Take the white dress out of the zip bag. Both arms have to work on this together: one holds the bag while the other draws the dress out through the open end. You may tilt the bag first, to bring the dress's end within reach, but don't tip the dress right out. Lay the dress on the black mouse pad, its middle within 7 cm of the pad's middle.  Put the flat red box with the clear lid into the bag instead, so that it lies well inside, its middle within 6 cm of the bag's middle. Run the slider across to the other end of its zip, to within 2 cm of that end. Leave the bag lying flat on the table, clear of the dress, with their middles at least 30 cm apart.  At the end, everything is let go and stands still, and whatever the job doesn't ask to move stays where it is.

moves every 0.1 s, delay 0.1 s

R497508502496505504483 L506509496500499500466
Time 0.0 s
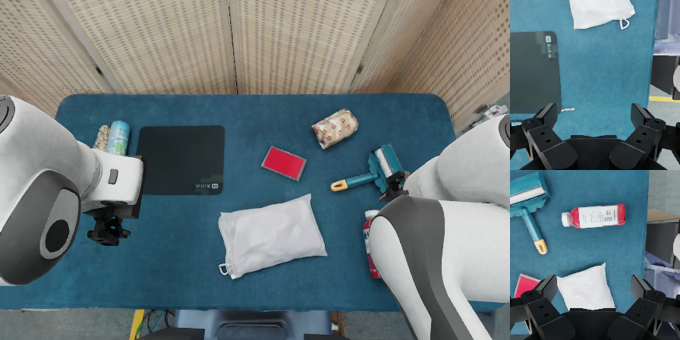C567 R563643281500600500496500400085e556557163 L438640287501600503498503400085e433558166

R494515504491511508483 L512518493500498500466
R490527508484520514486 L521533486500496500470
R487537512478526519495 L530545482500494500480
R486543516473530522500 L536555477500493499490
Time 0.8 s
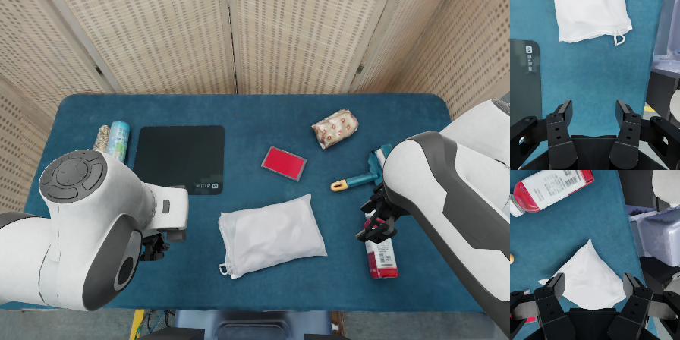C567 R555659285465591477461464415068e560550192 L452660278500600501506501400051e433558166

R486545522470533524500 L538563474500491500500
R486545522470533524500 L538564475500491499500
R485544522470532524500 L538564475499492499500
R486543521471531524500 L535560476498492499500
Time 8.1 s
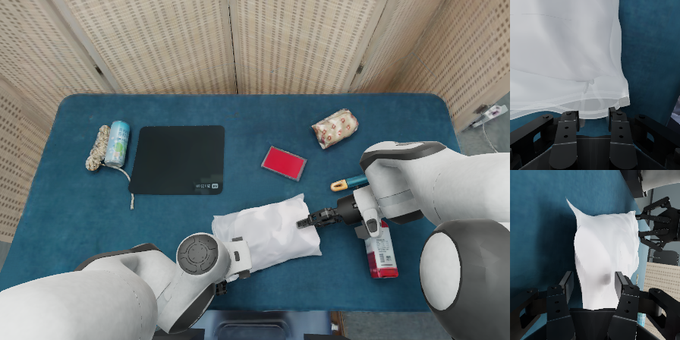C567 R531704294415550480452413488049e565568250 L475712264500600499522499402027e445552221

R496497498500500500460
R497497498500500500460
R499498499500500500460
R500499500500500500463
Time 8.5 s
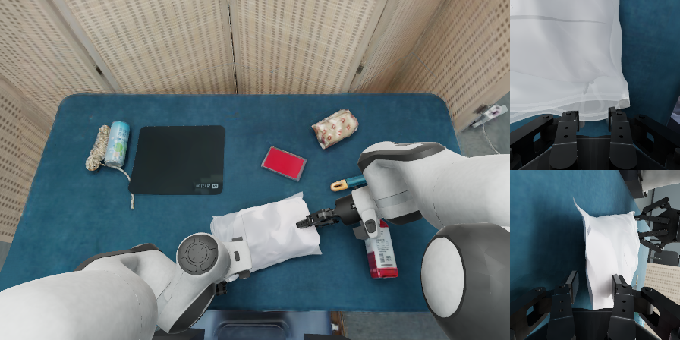C567 R529703293416550480451414488037e565568249 L475712264500600499522499402027e445552221

R500500500499500500464
R500500500499500500464
R500501500499500500464
hold
hold
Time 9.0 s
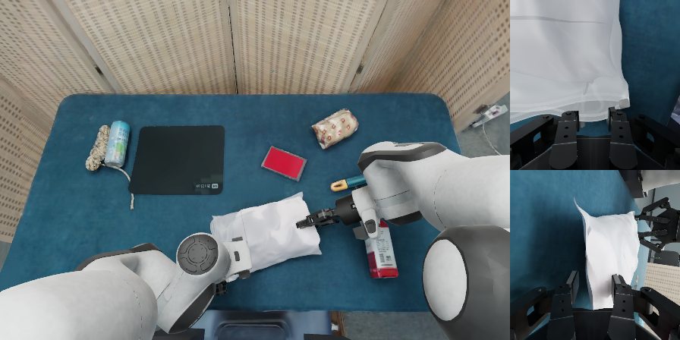C567 R529703293416550480451414488036e565567248 L475712264500600499522499402027e445552221

hold
hold
hold
hold
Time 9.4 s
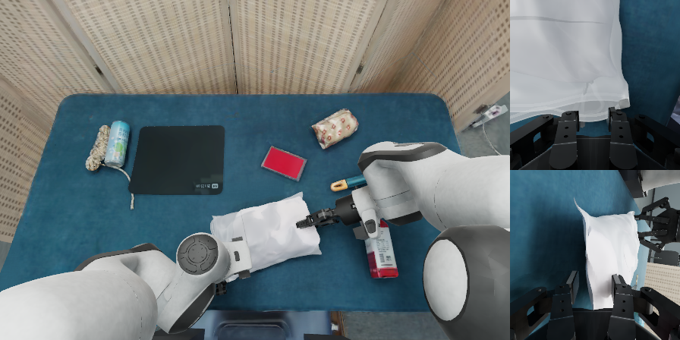C567 R529703293416550480451414488036e565567248 L475712264500600499522499402027e445552221

hold
hold
hold
hold
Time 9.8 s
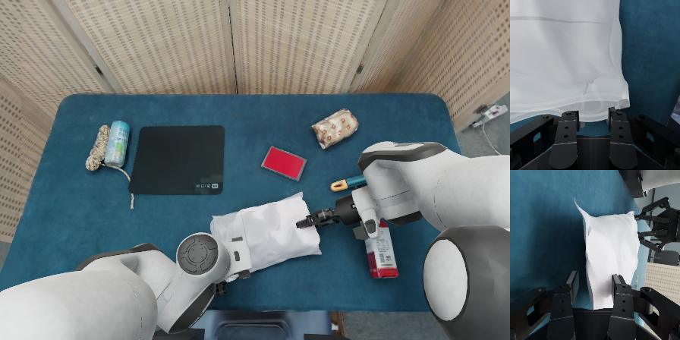C567 R529703293416550480451414488036e565567248 L475712264500600499522499402027e445552221

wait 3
R500503499500504500490 L497500506500504500490
R500506498500507500490 L494500511500507500490
R500506495500514500490 L489500523500514500490
R499505493500520500490 L484500534500519500490
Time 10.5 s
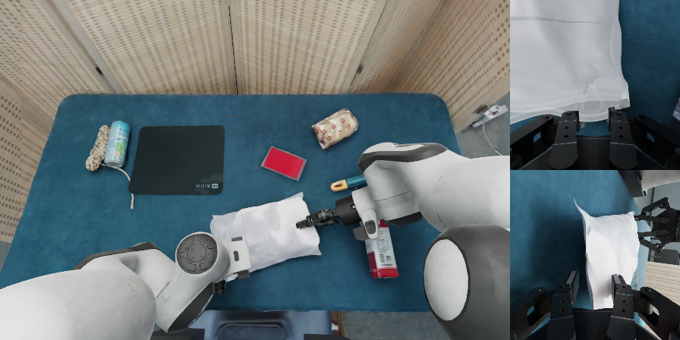C567 R529703293415550482451413490036e565567248 L474712265500600500519500402027e444552222

R499503492501520500490 L485500535500519500490
R499500492502518499490 L489502532499517500490
R501500494504512498490 L487503520498511500490
R502500495504507498490 L484503510498506500490
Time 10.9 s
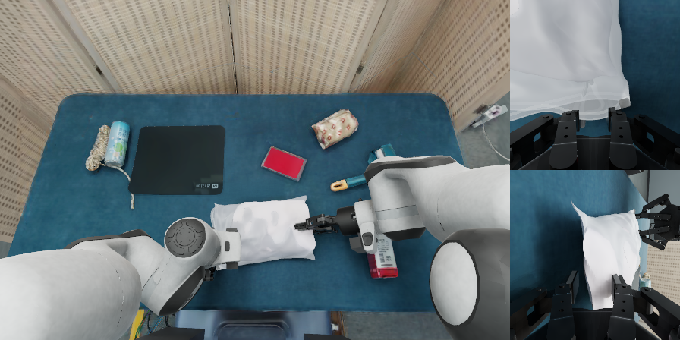C567 R528705292412548496452412501036e566566247 L469712273500600501503501400027e442553225

R503500497504504498490 L479502503498502501490
R505501499504503497490 L474502499
R506501501505502497490 L466501497
R507501501505502497490 L458500496
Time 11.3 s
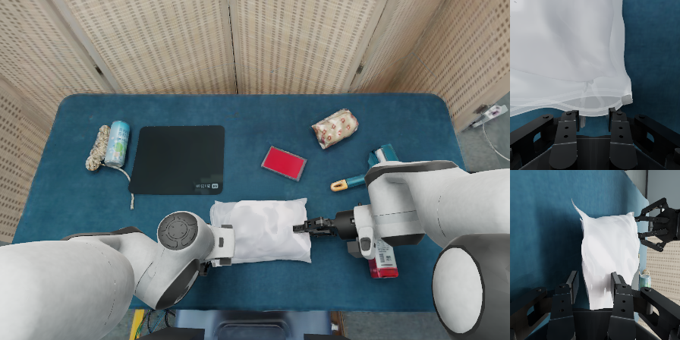C567 R527705290412548498452412503036e566565246 L465712276501600501499501400027e440553226

R509501502505502497490 L449493495
R510501502505502497490 L444486496
R509501501504502497490 L443470496
R507500499504501498490 L443456496
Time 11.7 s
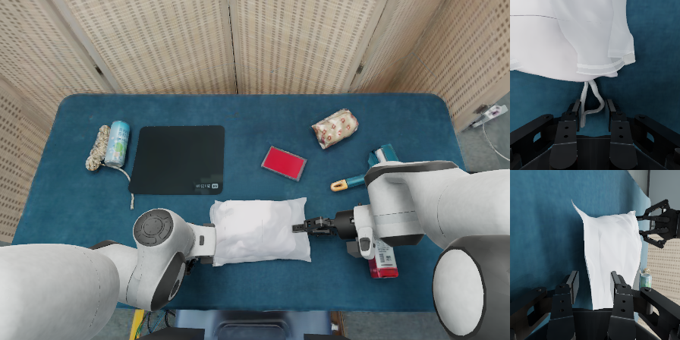C567 R527705291413549499451413502036e566565246 L453712276501600499501499400027e439552223

R505500498 L445445496
R502500498 L446438496
L445435494e538510390
L444435492e540517400
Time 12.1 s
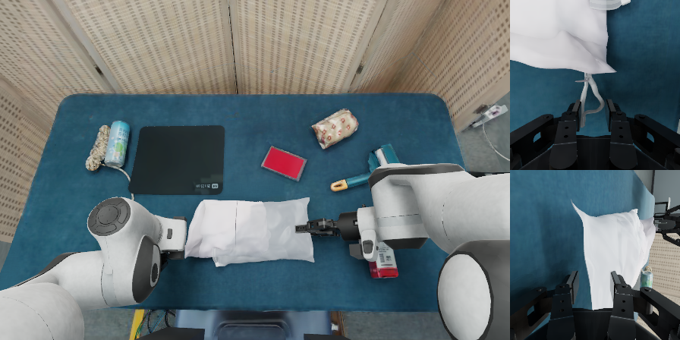C567 R529705291413550502450413501036e566564244 L438699277501600498500498400027e441550204

R498500500 L443435492
R498500500 L443435494502502501490
R498500500 L451440512501510501490
R498500500 L458446529500518500490
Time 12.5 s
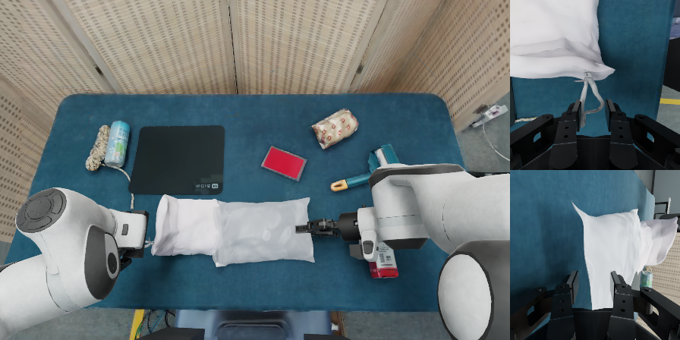C567 R529705291413550502450413500036e566564244 L422682276500600500500500400027e449553184

R498500500 L477463551499526500490
R498500500 L493479566497531499490
R498500501 L504493576495536498490
R498500501 L509502583494540498490
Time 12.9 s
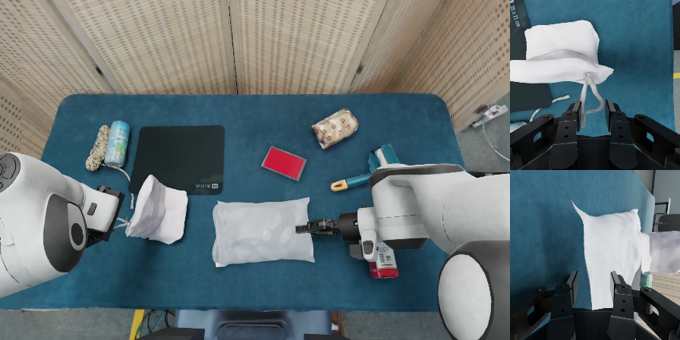C567 R529705290413550502450413500036e566564244 L413669290497600504476503403027e448552188

R498500501 L512506587495544498490
L514506589496546498490
L514505590497545498490
L513504591497543498490
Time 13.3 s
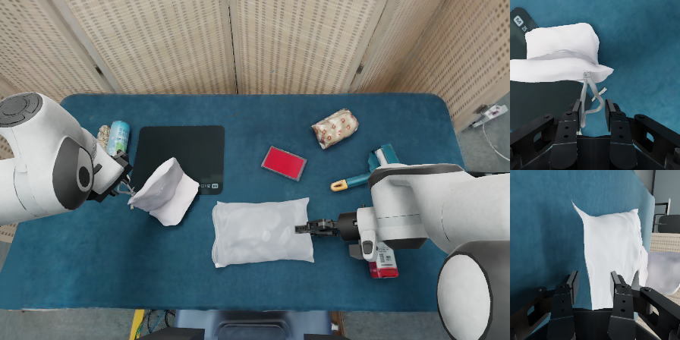C567 R529705290413550502450413500036e566564244 L414669313498600502438500422027e437550210

L512509589497539499490
L510513586497537499490
L508523579496530499490
L507530574496524498490
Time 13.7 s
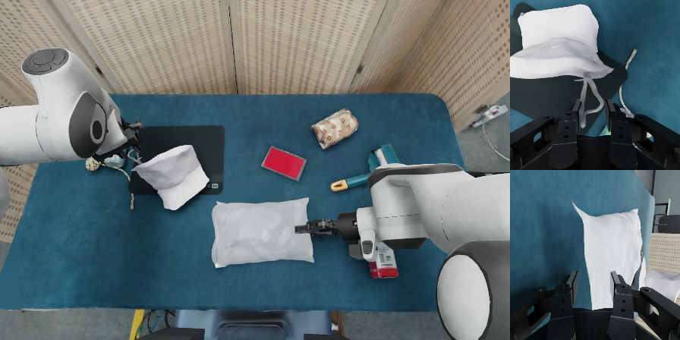C567 R529705290413550502450413500036e566564244 L416673338498600503413500451027e427555231

L505537569496520498490
L505540567497518499490
L503540562497515499490
L503538558497513499490
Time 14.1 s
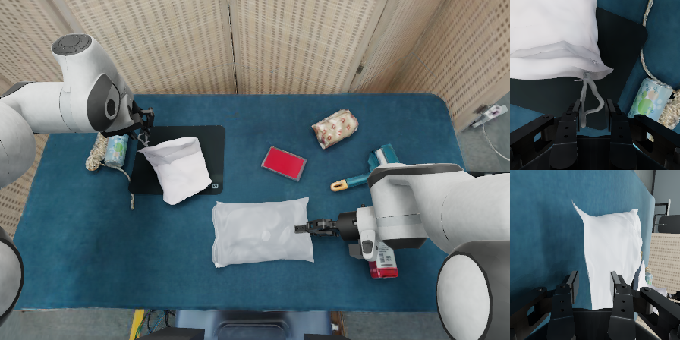C567 R529705291413550502450413499036e566564244 L416684357499600502405500469027e420566250

L501536553497509500490
L500534549498507500490
L500533546498506500490
L500532544498505500490
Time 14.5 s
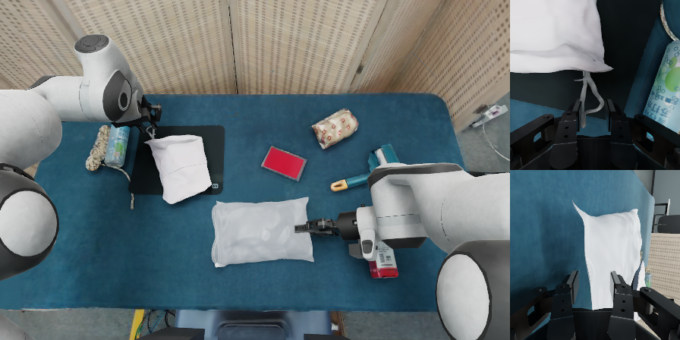C567 R529705291413550502450413499036e566564244 L415698371500600501403500476027e416580264

L500526539498504500490
L501521533498503500490
L501514530499503500490
L500508527
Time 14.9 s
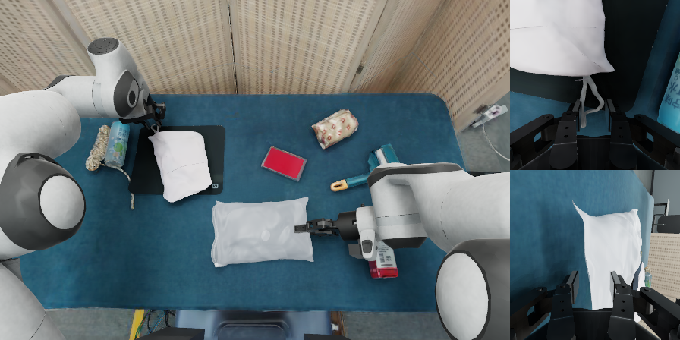C567 R529705291413550501450413500036e566564245 L413708380500600501402500478027e415592272

L500501521
L501496515
L502492510
L502490507
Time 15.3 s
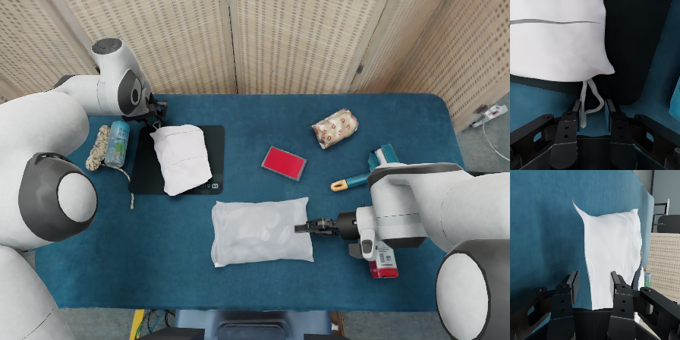C567 R529705291413550501450413500036e566564245 L413712384501600501402501478027e415598275

L503490506
L502492504
L502495502
hold
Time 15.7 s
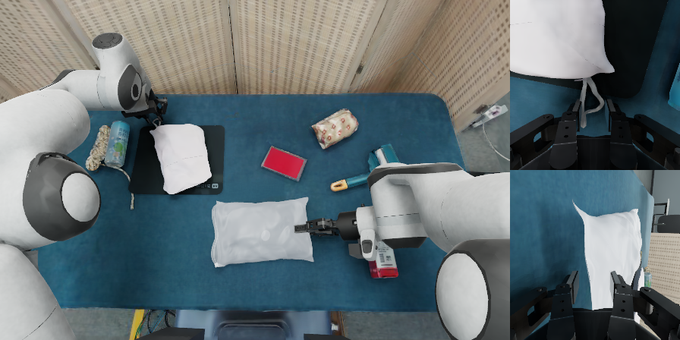C567 R529705291413550501450413500036e566564245 L413709386500600500402500480027e416599276

hold
hold
hold
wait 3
R501501499500500500514 L500500499499500500521
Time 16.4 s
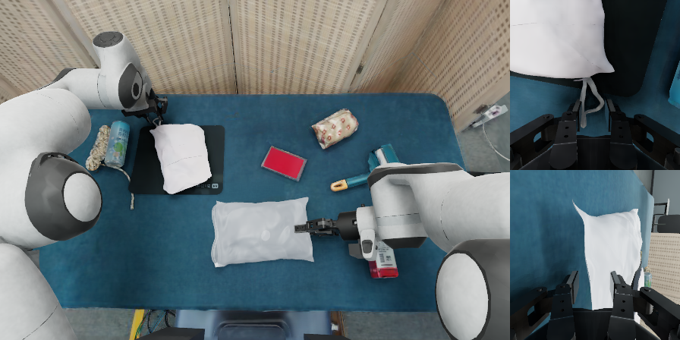C567 R529705291413550502450413500035e566564245 L413709386500600500402500480026e416599276

R501501499500500500507 L500500499499500500521
R500501499500500500507 L500500499500500500521
L500500500500500500512
hold
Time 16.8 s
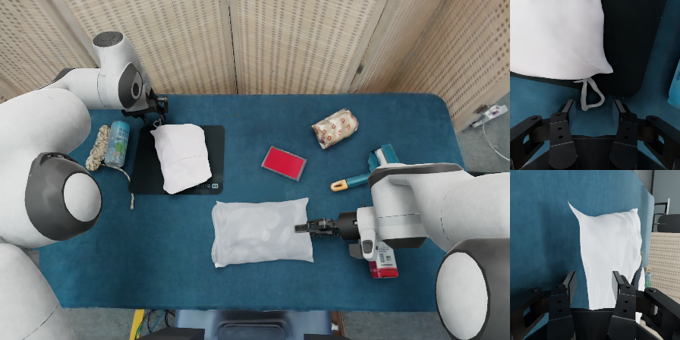C567 R529705291413550502450413501042e566565245 L413709386500600500402500480046e416599276

hold
hold
hold
hold
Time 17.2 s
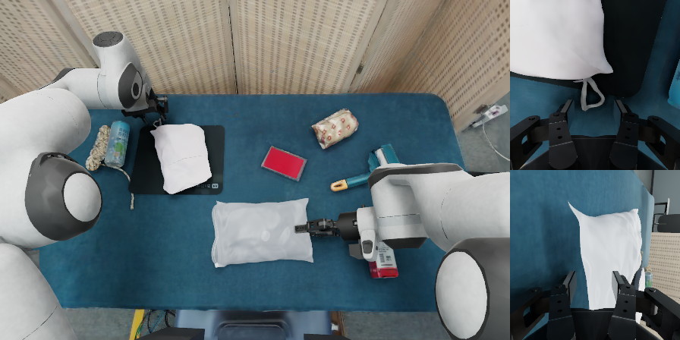C567 R529705291413550502450413501042e566565245 L413709386500600500402500480047e416599276

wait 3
R510497500 L500485501
R522495500 L500469502
R529487500 L504449501
R531478500 L509433498
R520464500 L531434486499500499538
R507451500 L551442474499500499538
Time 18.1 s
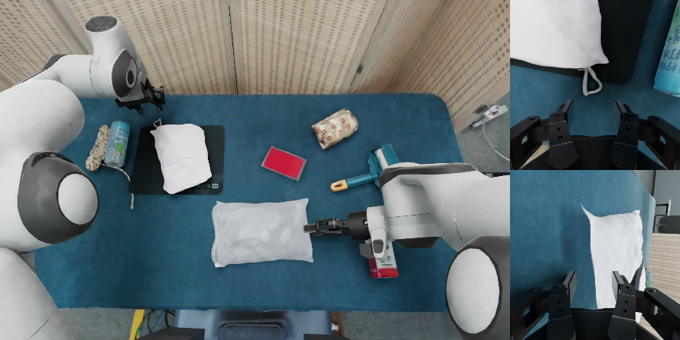C567 R536704291414550501450414499042e568564243 L413697388499600500402499481049e418595274

R484455500499500494460 L573460461499499499534
R466463498499499488460 L585474450498498499525
R451479494498498483461 L590486444499485498515
R443491493498498479469 L588491444501472497506
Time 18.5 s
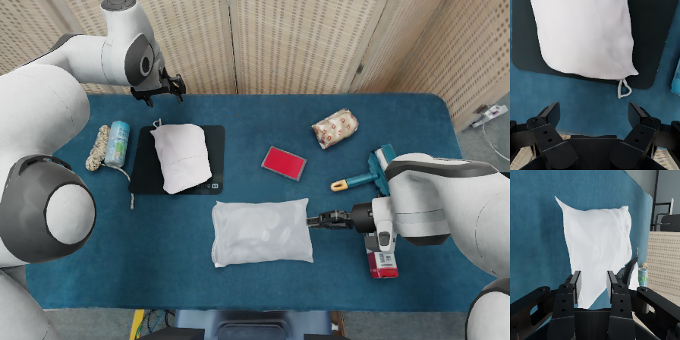C567 R534694293416554501446416499026e565558234 L434685383499600500402499482082e424584269

R444499493499499479478 L585496446503463496500
R449503494500500480487 L583498447504459496500
R463508495500502486500 L581499448504457496500
R476511496500503491500 L580499449504456496500
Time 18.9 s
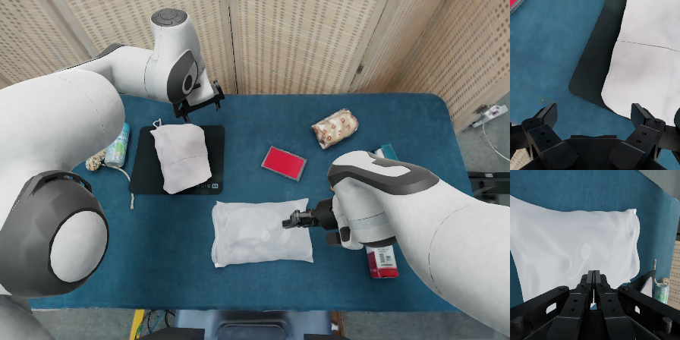C567 R516695292429570497430429496001e557554226 L463684371502600501413502451085e434576263

R489515497500503495500 L577500451504455496500
R497518498500503498500 L575501454505455496500
R500519499499503499499 L566509459504461496500
R500519499 L559517463504467496500
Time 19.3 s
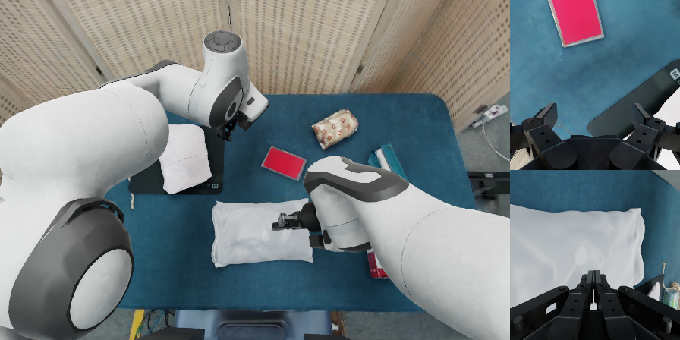C567 R512697291433574498426433497001e554555226 L490685359503600505440506420085e444572258

R499517501 L545533470503478497500
R499516503 L535546476503486498500
R499512504 L523552484502492499500
R499512503 L516553490502494499500
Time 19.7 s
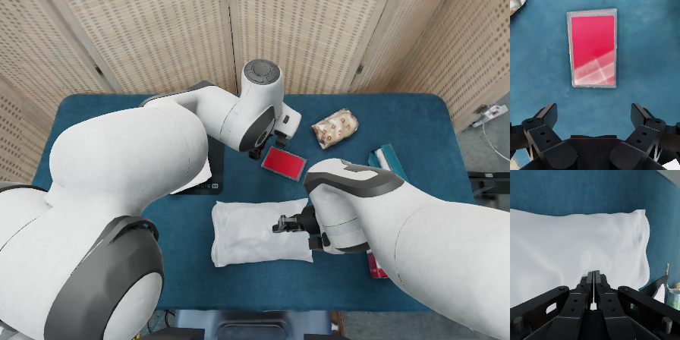C567 R512700291432574497426432498001e554556229 L507693350503600507457508410085e451573257

R499511503 L508547496502496499500
R500511502 L504540500502496499500
R500511502 L501525502503497499500
R500511502 L501513504503497499500
